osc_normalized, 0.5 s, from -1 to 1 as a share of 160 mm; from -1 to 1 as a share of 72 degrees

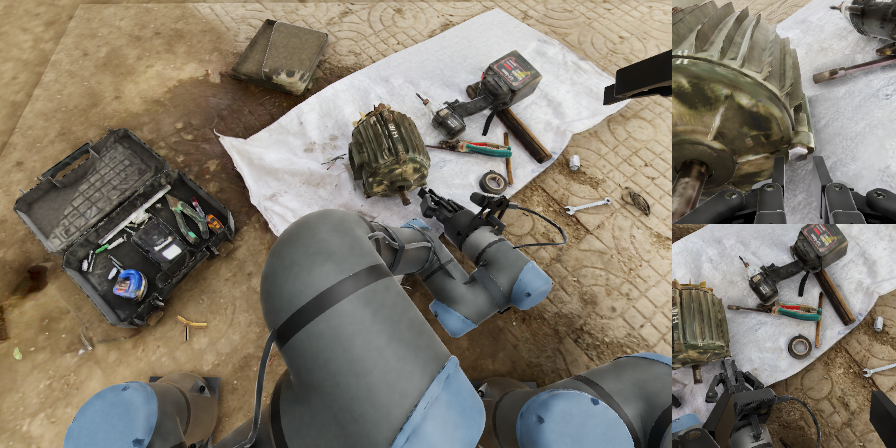R 378 -360 440, 50 2 -86, 1 -100 -2, 88. L 464 -200 56, 83 40 -39, 17 -85 -50, 21. Camera 66 -2 746, 42 2 -91, 2 -100 -1

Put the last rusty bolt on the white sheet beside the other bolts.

[0.000, 0.000, 0.000, 0.000, 0.000, 0.000, -1.00, 0.017, 0.007, -0.005, 0.000, 0.000, 0.000, 1.00]
